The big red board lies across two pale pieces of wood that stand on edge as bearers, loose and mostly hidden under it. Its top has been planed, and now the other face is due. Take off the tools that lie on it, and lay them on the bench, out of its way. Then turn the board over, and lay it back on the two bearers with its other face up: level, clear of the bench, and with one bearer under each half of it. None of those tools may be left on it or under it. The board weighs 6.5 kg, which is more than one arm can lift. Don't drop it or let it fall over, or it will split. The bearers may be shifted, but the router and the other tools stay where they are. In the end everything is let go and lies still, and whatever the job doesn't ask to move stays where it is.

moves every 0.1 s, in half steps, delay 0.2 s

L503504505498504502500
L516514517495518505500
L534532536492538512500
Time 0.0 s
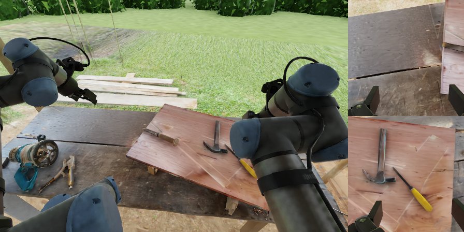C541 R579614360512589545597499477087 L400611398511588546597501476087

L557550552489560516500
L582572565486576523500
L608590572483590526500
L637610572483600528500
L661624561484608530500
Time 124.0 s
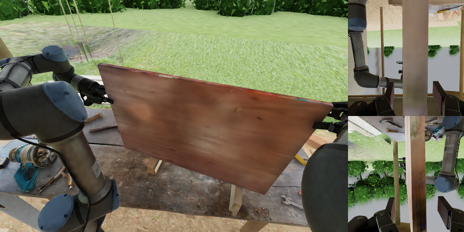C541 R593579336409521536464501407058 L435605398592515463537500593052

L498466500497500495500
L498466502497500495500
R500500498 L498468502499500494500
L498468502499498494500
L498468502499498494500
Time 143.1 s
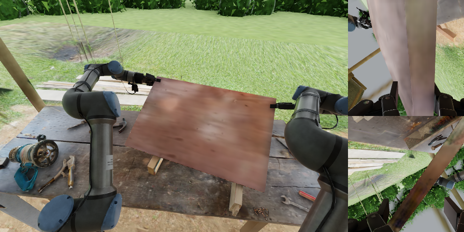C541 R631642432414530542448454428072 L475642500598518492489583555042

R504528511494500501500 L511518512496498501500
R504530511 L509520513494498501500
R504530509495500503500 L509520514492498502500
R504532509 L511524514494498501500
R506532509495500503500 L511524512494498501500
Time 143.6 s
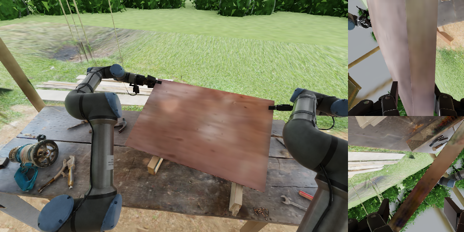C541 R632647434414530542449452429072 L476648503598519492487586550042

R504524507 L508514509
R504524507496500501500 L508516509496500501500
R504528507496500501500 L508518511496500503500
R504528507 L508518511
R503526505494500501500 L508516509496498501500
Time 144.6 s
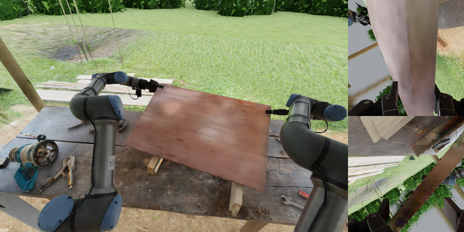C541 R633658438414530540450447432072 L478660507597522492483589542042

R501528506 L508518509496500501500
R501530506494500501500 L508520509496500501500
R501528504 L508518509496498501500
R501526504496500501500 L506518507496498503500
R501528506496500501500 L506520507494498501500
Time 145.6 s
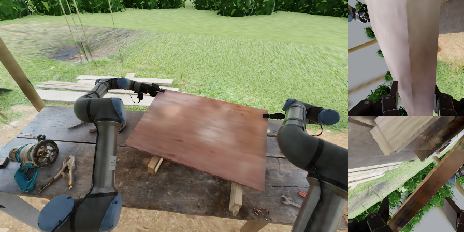C541 R635670441413530539451442435072 L480672510597524493480592534042

R502528502496500501500 L507520507494500501500
R503528504 L507518507
R501528504494500501500 L507520505496498501500
R501528504 L507520505496498501500
R500526502 L505518505496498501500
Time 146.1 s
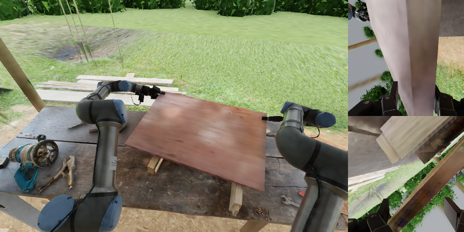C541 R635675442413530538452440437072 L480677511596525492478593530042

R500526502496500501500 L505518505496500501500
R500524502 L507518505496500503500
R500526502495500503500 L507520505495498503500
R500524500 L505516505
R500522500 L505514503496498501500
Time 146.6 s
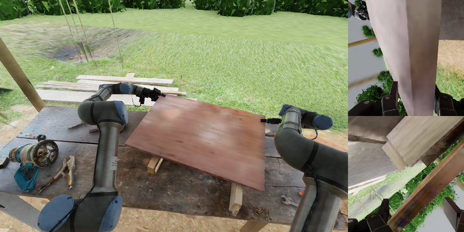C541 R635681442412531537452438438072 L481683512596527492476594526042

R500520500498500500500 L505512503
R500518500 L505512503496500501500
R500514500 L505508503
R500512500498500500500 L504506501
R500512500 L504504501
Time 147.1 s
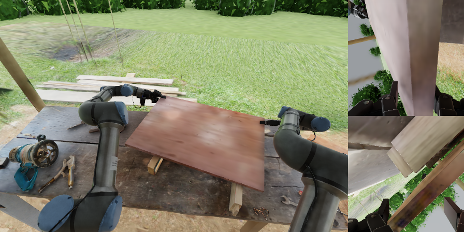C541 R636685443412530537453436439072 L481687512596528491475594522042

R500512500 L504506501498498500500
R500512500498500500500 L505506503
R500510500 L504504501
R500508500 L504500501
R500508500498500500500 L504502501
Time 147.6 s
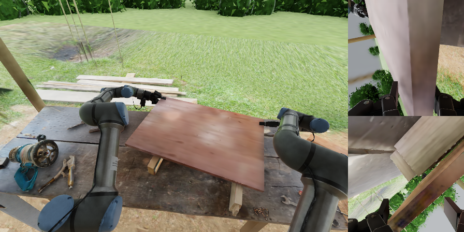C541 R636688443412530537453435440072 L481690512596528492474594521042

R500508500 L504502501498500500500
R500508500 L504502501
R500504500 L504498501
R500504500 L504498501
R500504500 L504498501
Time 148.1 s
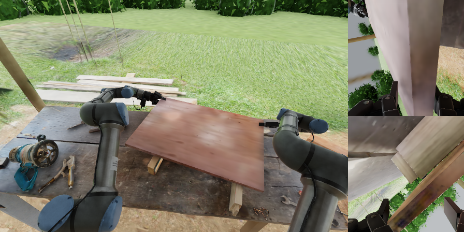C541 R636689443412530537453435441072 L481691512595529492473594520042

R500506500 L504500501
R500506500 L504498501
R500506500498500500500 L504500501
R500506500 L504500501500500500500
R500506500 L504500501
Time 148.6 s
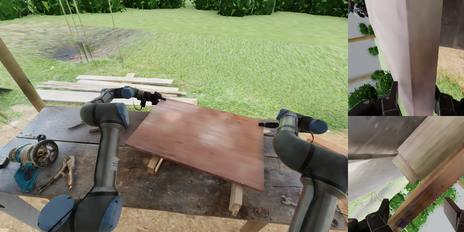C541 R636690443412530536453435441072 L481692512595529492473594519042

L504498501
R500504500 L504498501500500500500
R500506500 L504500501
R500506500 L504500501
R500504500 L504500501500500500500
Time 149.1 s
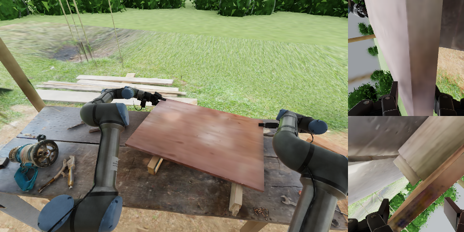C541 R636691443412530536453434441072 L481693512595529492473594519042

L504498501
L504498501
L504498501
L504498501
L504498501
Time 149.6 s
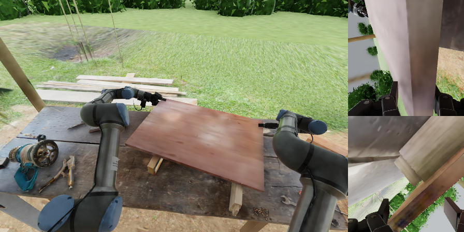C541 R636691443412530536453434441072 L481693512595529492473594518042

L504498501
L504498501
L504496501
L504496501
L504496501
L504496501
L504496501
L504496501
R500500500498500500514 L504496501500500498514
R500500500498500500514 L504496501500500498514
R500500500498500500513 L504498501500500500513
R501506496 L498504500
R499506496 L498504498
R499504496
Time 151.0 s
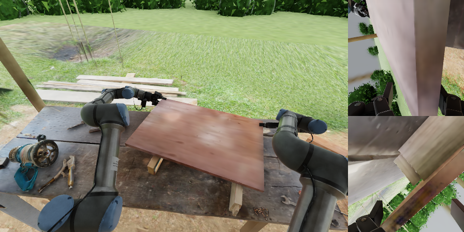C541 R636691443412531536453434441086 L482693513595529492473594519055

hold
hold
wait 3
R509500492 L487498498
R517500482 L475498497
R523500475 L467500497
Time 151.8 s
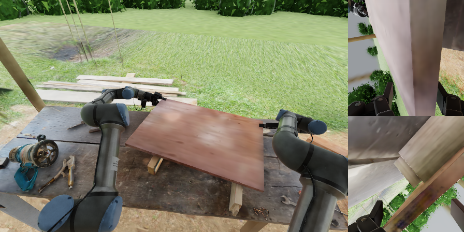C541 R636692443412531536453433442086 L481693512595529491473594518055

R518504478 L473500497
R516504480 L473500497
R518506478 L473498495
R520506478 L469500496
R518508478 L473500495
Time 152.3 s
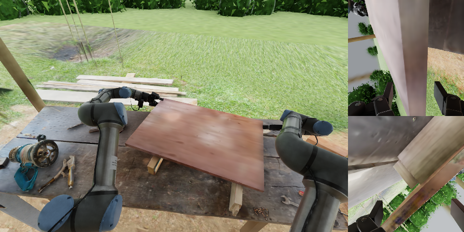C541 R640691438412531536453434442086 L475693512595529492473594518055

R514506481 L475498497
R513504481 L479494496
R513502483 L479494496
R511502485 L481496496
R510502488 L483496497
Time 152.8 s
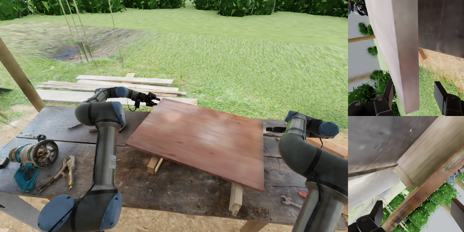C541 R644691433412531536453433442086 L469693511595529492473594518055

R508504488 L485496497
R506504491 L489496498
R507496486 L487488495
R509488482 L482482491
R510480478 L478476490
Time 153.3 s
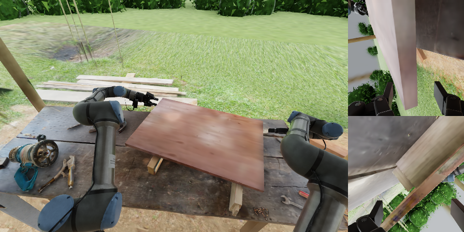C541 R646691430412531536453433442086 L466693510595529492473595518055

R509480482 L480480492
R504488491 L489488496
R501496496 L496496499
hold
hold
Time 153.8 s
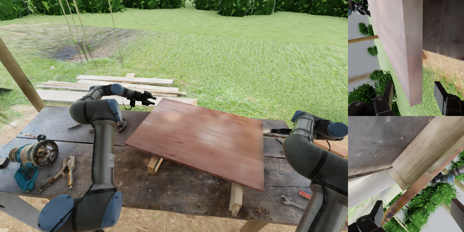C541 R647688427412531536453433442086 L462689509595529492473594518055

hold
hold
hold
hold
hold
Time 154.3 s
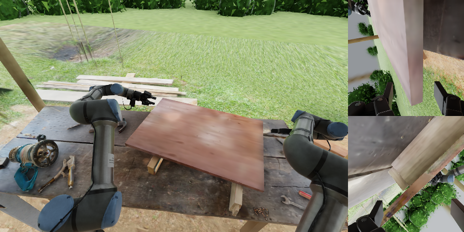C541 R647688427412531536453433442086 L462689509595529492473594518055

hold
hold
hold
hold
hold
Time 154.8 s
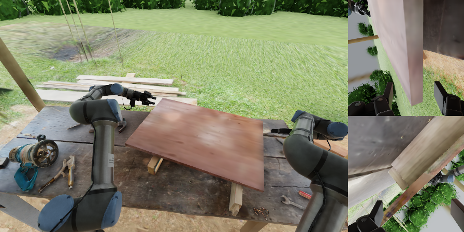C541 R647687427412531536453433442086 L462689509595529492473594518055

hold
hold
hold
hold
hold
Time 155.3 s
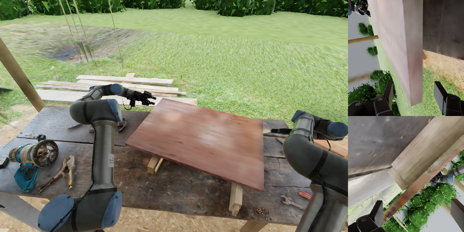C541 R647687427412531536453433442086 L462689509595529492473594518055

done
